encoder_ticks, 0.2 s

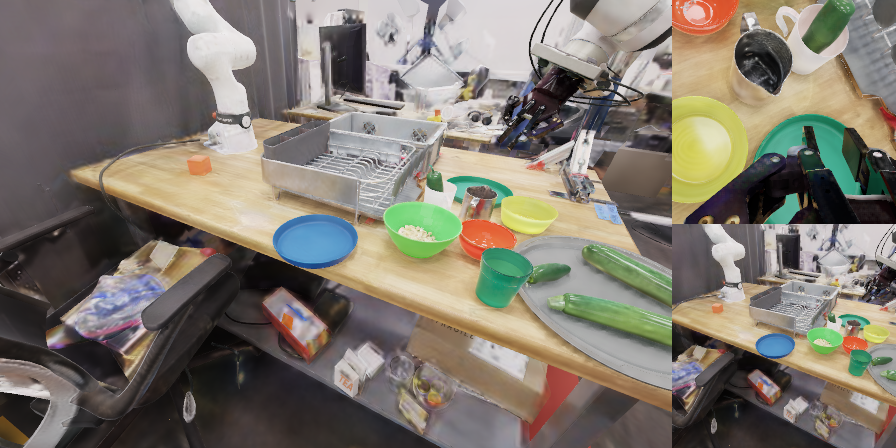R joints -33 48 10 -78 29 119 37, 700 -198 183, 18 52 -84, 96 10 27, 26. Camera 263 485 390, 75 -38 -54, -45 -89 1
1674,2597,2165,1161,2378,3405,2472,26

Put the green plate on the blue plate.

1673,2576,2146,1104,2339,3482,2381,26
